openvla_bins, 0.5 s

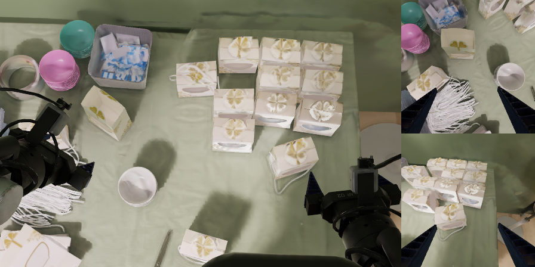R 264 75 1006, -11 -61 79, 99 -11 5, 103. L -255 32 1024, 28 -19 94, 85 51 -15, 103. Camera 1172, 0 -28 -96

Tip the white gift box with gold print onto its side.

128 128 128 128 128 128 255 140 111 134 89 111 185 255
